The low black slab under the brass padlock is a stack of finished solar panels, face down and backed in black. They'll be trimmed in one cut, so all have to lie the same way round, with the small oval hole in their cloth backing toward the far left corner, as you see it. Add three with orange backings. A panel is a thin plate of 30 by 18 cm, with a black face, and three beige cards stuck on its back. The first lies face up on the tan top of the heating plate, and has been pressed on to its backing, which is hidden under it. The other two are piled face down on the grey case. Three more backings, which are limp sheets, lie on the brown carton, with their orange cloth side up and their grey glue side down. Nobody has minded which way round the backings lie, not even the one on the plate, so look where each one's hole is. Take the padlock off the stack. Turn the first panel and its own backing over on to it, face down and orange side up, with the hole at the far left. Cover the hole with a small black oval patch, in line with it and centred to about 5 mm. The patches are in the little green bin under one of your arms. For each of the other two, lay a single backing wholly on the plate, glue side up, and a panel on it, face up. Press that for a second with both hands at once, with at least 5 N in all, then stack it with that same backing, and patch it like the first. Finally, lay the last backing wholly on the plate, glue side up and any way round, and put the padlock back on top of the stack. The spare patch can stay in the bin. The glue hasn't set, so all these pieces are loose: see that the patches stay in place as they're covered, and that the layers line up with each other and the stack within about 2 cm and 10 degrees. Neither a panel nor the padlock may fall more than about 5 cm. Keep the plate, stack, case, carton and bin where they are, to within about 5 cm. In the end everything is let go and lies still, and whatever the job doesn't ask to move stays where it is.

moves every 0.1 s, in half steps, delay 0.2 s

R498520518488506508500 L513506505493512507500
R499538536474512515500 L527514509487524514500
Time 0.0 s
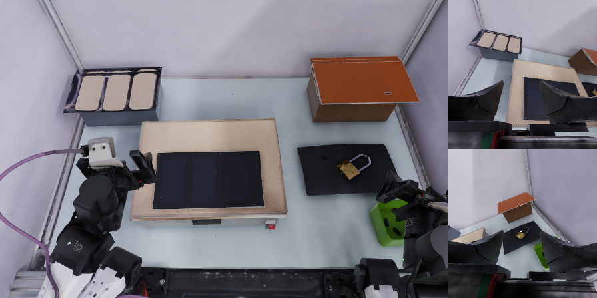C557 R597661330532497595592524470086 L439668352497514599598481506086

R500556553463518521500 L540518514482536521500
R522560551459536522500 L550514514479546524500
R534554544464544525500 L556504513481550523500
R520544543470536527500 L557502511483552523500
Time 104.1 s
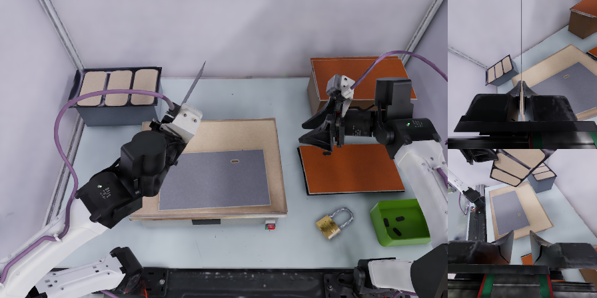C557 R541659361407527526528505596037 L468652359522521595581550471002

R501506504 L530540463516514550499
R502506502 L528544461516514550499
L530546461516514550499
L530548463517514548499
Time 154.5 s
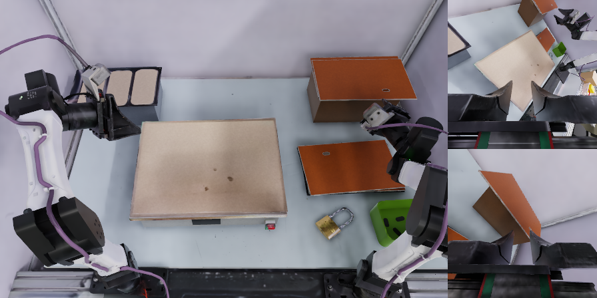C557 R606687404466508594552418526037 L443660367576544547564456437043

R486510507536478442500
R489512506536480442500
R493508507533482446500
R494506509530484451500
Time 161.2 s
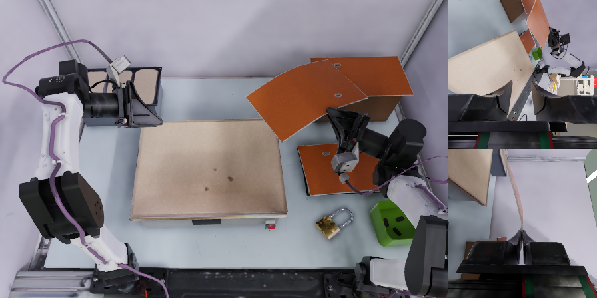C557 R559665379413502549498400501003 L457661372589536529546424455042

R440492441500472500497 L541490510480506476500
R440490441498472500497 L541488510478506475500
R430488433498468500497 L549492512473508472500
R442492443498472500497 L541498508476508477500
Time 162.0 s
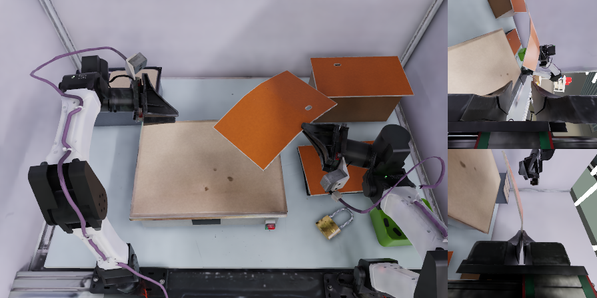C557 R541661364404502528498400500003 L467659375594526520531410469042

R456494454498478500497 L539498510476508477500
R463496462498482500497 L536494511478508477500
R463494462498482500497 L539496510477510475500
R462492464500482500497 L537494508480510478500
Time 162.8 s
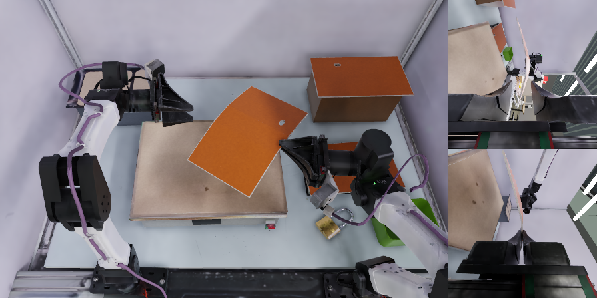C557 R527660352400502508498400502003 L476661379598512512514401491042

R488488487502494502497 L527472495496508487500
R490488490504494503497 L526468495498508487500
R488486487504494501497 L526476495496506487500
R490486490506494501497 L522480494496506489500
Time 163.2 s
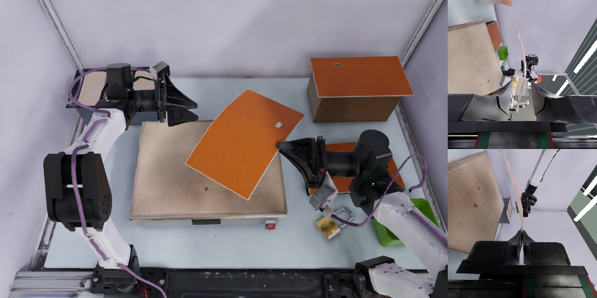C557 R525661350400503506498400503003 L480661381599507510507400499042

R493486493506496501497 L517480495502504492500
R497486495506496501497 L511484494503504495500
R498486498 L509494496
R498486498 L509504496
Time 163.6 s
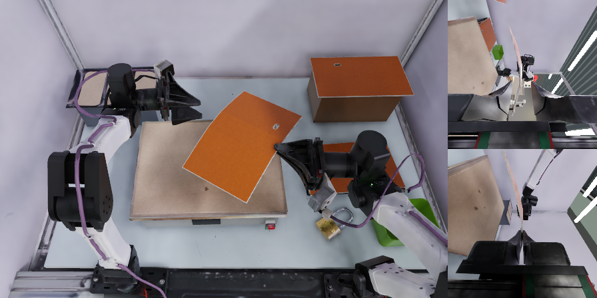C557 R524660349400503504498400503003 L482658381600502509502400500042

R498486498 L509508496
R498486498 L509508498
R498486500 L504508501
R500488500 L502506502
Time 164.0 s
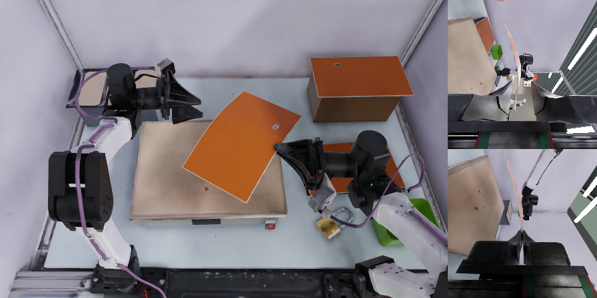C557 R524660349400503504498400503003 L482658380600501507501400499042

R500492498 L499506504
L499506504
L499504504
hold
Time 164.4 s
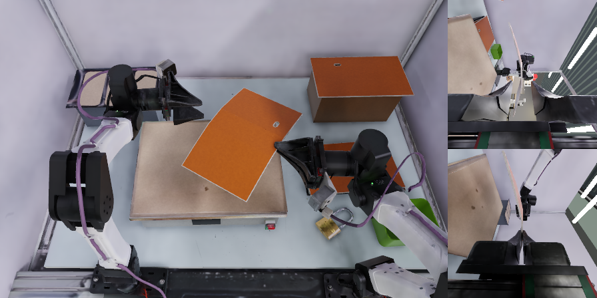C557 R524659349400502504498400501003 L483658380600501507501400499042

hold
hold
hold
hold
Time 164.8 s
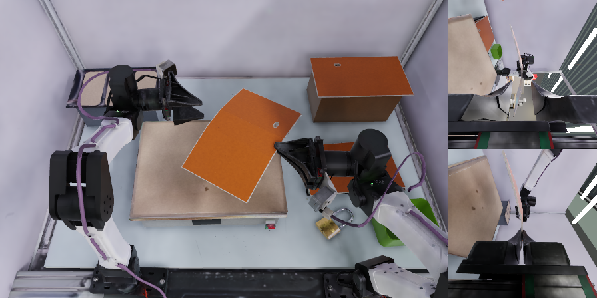C557 R524659349400502503498400501003 L483659380600501507501400500042

hold
L518500491
L532500482
L542500476
L533490478
L526478481508496500500
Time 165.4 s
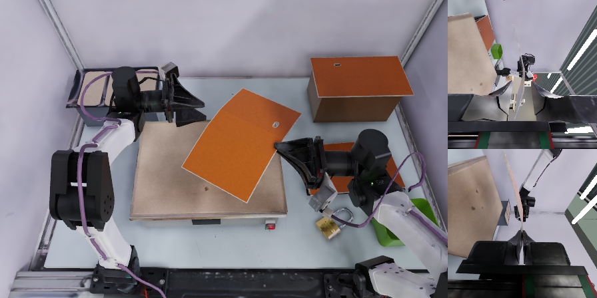C557 R524659349400502503498400500003 L486662378600502506502400503042

L520470484511496498500
L520468480511496498500
L521466478511498498500
L519466477511498498500
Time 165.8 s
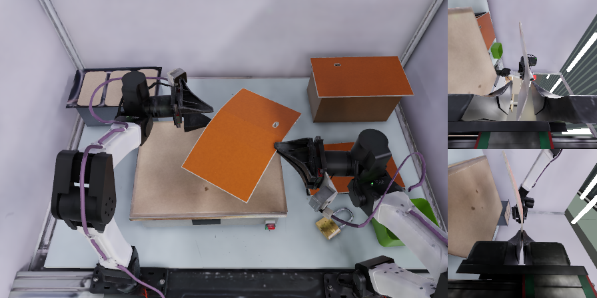C557 R524659349400502503498400500003 L490663377600503507503400504042

L517466479511498498500
L517468479509498498500
L512470480509498498500
L507470483509498498500
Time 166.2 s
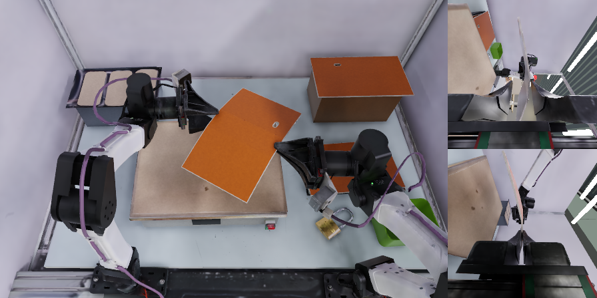C557 R524659349400502503498400500003 L493663376600503507503400504042

L503468486509498496500
L500466488511498496500
L500468488511500496500
L500466488511500498500
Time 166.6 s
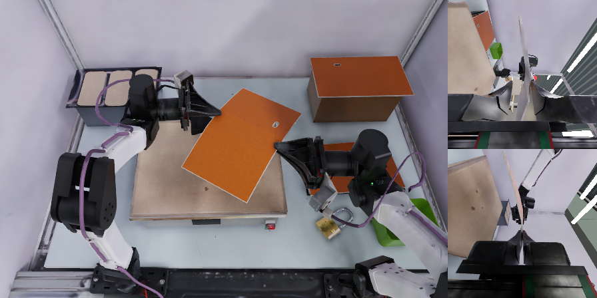C557 R524659349400502503498400500003 L494663375600503508503400504042

L500470488509500498500
L500478490507500497500
L500490498
hold
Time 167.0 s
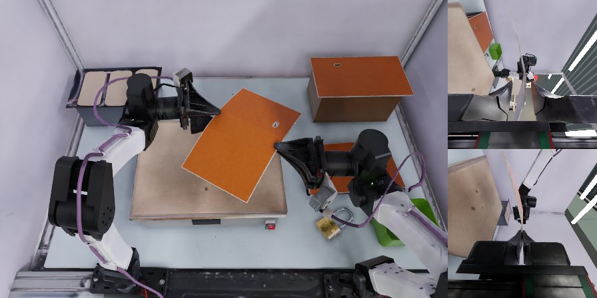C557 R524659349400502503498400500003 L494659374600502508502400500042

L501508504
L501508504
L501510504
L501510504
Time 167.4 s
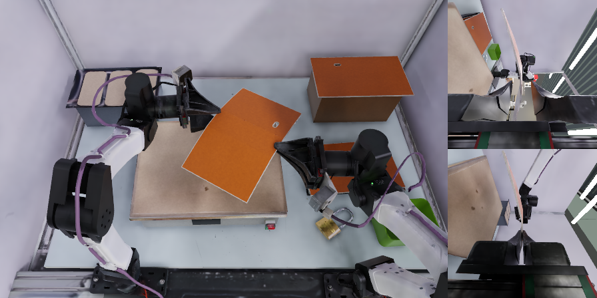C557 R524659349400502503498400500003 L494658373600501508501400499042

L502508502
L502508502
L502508502
L500508502
L500508502
L499506504
L500504502
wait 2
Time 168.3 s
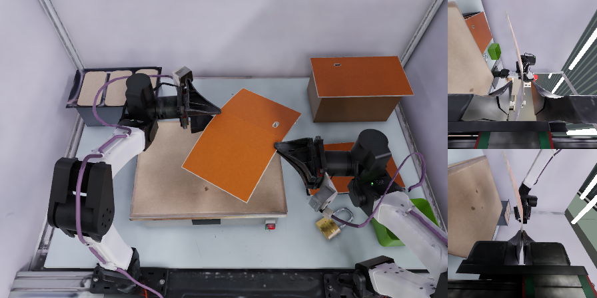C557 R524659349400502503498400500003 L494659373600501508501400500042

hold
L500498500500500500460
L500498500500500500460
L500498500500500500472
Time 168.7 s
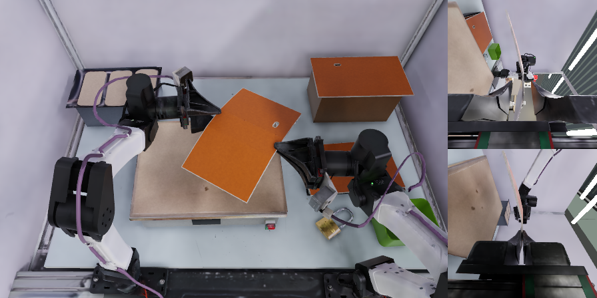C557 R524659349400502503498400500003 L494659373600501508501400500029

hold
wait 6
R500500500500500500537
R500500500500500500537
R500500500500500500531
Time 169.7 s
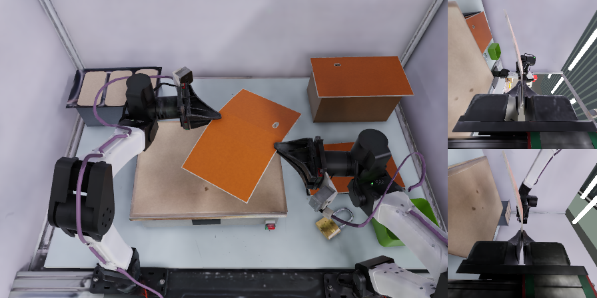C557 R524659349400502503498400501008 L494659373600501508501400500003

hold
R500504500
R500504500
R500504500
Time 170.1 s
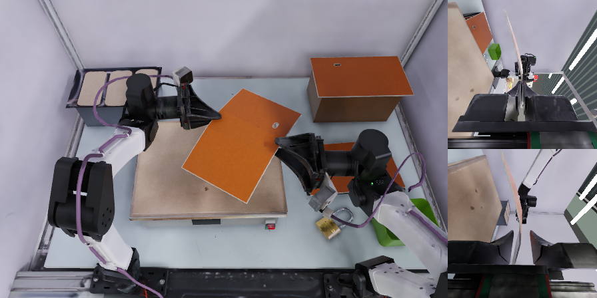C557 R524658349400502503498400499039 L494659373600501508501400500003

R500504500
hold
R526504485496502499500
R551506469
R551506468
R555518462488504500500 L500490492515496507498
R553532462478506498500 L499484484528494512498
R559548469464516499500 L499472475544492517498
R558550473457524500500 L499458465555492519498
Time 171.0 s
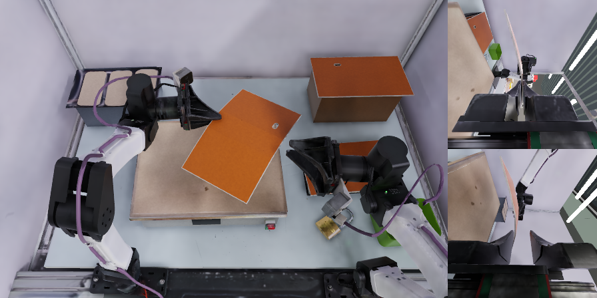C557 R533657345400501509499400497039 L494660374600504509504400499003

R553560482449528500500 L499456463561492521498
R551570490441532500500 L499466465559492522498
R554576497436536501500 L498476467554490523498
R556578497436538501500 L498478469554490525498
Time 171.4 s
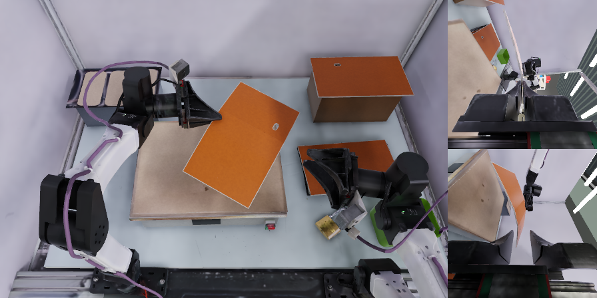C557 R542659340402503522499400508039 L494654369598509515513404474003

R558576497438540504500 L496476469554490523498
R558572495440542502500 L496468469558490524498
R555562491444540503500 L496468471559490522498
R555556489449540502500 L495466473559490522498
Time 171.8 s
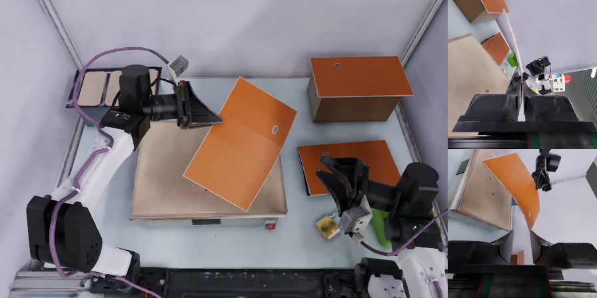C557 R551667340409509540504405531039 L494652365596516522525415454003

R556554487451540502496 L495466474559490522498
R554554484451540500500 L495466476559490522498
R553554482453538501495 L495464476559488522498
R553552482453538501500 L495462476559488522498
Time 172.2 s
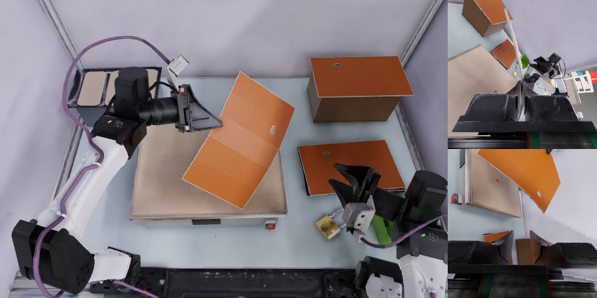C557 R560674339419519555513414549036 L495648361593520530536432436003

R553552480453538501500 L492462478561488522498
R553552482453538503500 L492460480561488522498
R553552482453538503500 L489464484558490524498
R555552482453540503500 L491466486558492528498
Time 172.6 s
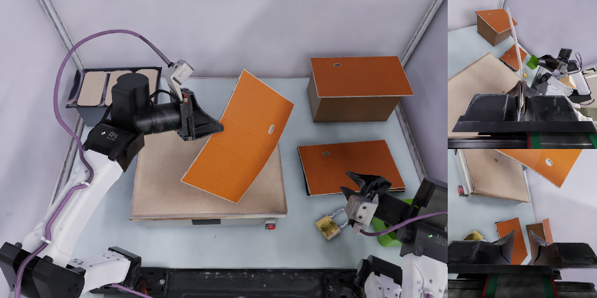C557 R569680338432532566524425561034 L495645356589522539545454424003

R555550480453538503500 L490470488555494530498
R557548481452540505500 L490476488554494533498
R559548481452540507500 L488482487552496535498
R557548479452540507500 L486484487552496535498
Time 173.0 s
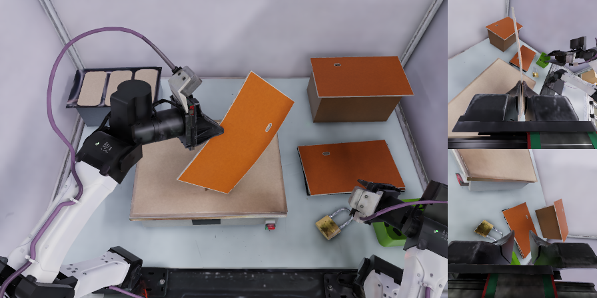C557 R577686336445546570536438569034 L495643353586525545550479416003

R557546479452540507495 L484484489552496535498
R559546479452540505495 L484486489552496535498
R559544479452540505500 L486486491552496535498
R561544480454542505500 L486488491552496535498
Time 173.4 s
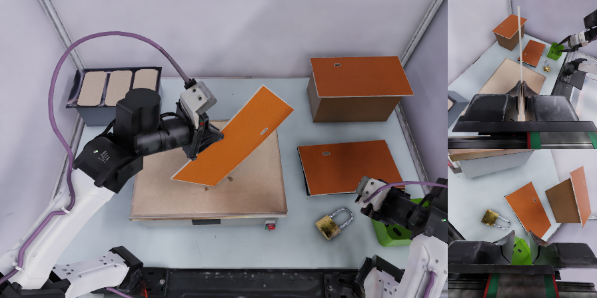C557 R585692334456559568548452573031 L495644350582530549550502414003

R563540480454542503500 L485494493552496535498
R563540480456544503500 L485500495552494535498
R565538481457544501500 L482514496552494535498
R565536482457544501500 L484530499550494535498
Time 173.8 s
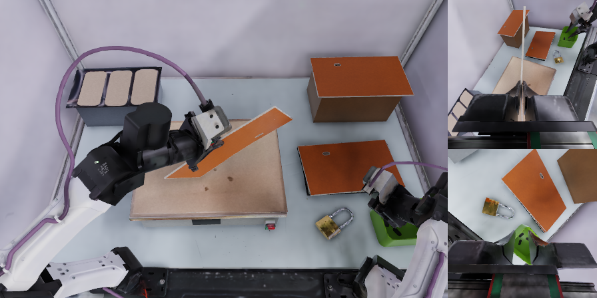C557 R595700332468575558564471572030 L495645346577534554544533417003

R568534485460544498500 L485538501550492535498
R572532488462544498500 L489534502553492533498
R574534488462544496500 L493530503553494529498
R574532488462544496500 L493528505554494525498
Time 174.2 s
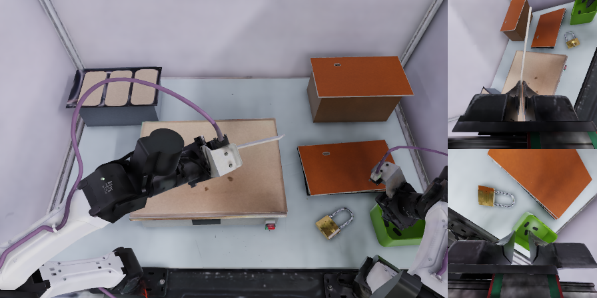C557 R603707329476587543576490564030 L494655342570539559532557424003

R565526491466540495500 L493532507554492523498
R557522491473536494500 L495536505555492521498
R544514493481528494500 L497534504551494519498
R533506497487522495500 L497528505546492515498
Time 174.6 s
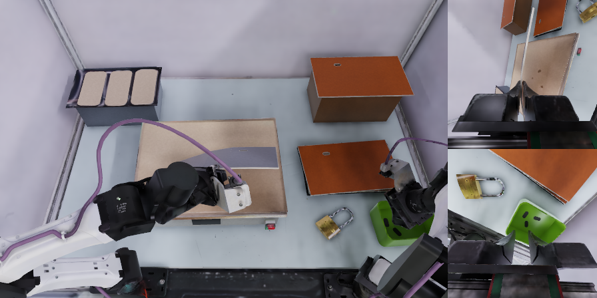C557 R611713327483594528586500550030 L493666339565539565516577438003

R525502499493516496500 L496514509541492508498
R518500500495512497500 L496506509536492503498
R514500501498510500500 L498500508529492500498
R512498500498508500500 L499496506525494497498
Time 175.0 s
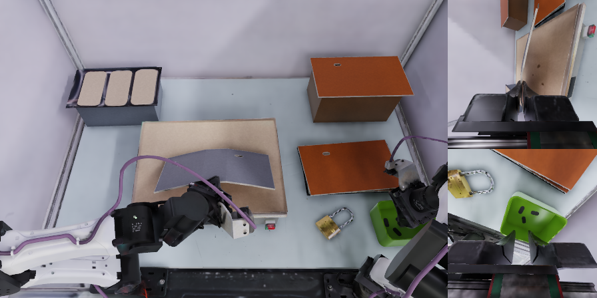C557 R615714326487596523590502544030 L493675338560536571503588453003

R510496502500508500500 L501492504519494496498
R509496504500506500500 L501496504517494495498
R507496504 L499498504515494495498
R507498504 L501502504513496496498
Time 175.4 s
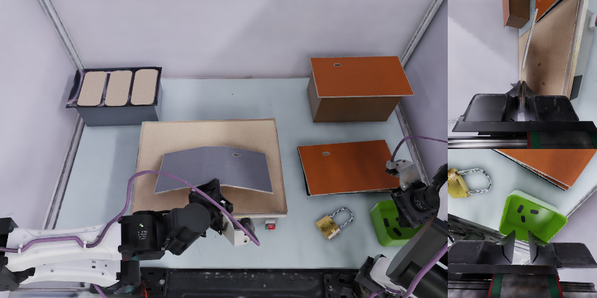C557 R615715326487597522590502543030 L492677337558532574500592460003

R506498501 L500506502513496498498
L502500502511496496498
L502496502509496494498
L501492504506496493498
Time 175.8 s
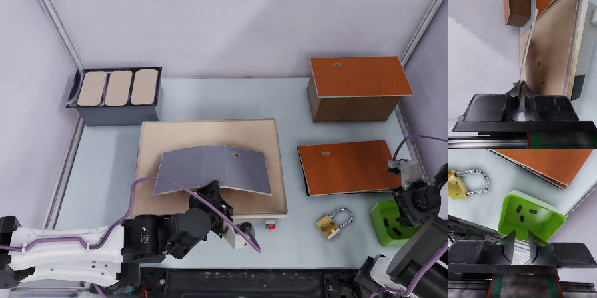C557 R616714326488597523591502541030 L492679337558530576497593465003

L503492505504496493498
L503494505504496493498
L503494505504496493498
L501494504503498495498
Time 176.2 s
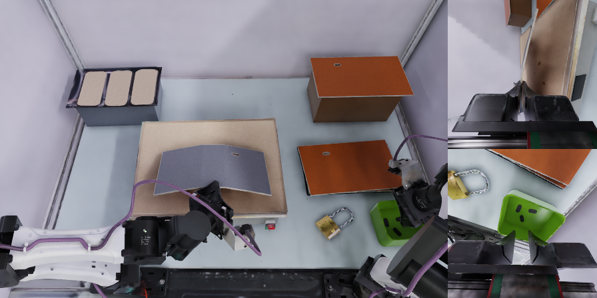C557 R616714326488597523591502541030 L492679337557529576498594466003

hold
hold
hold
hold
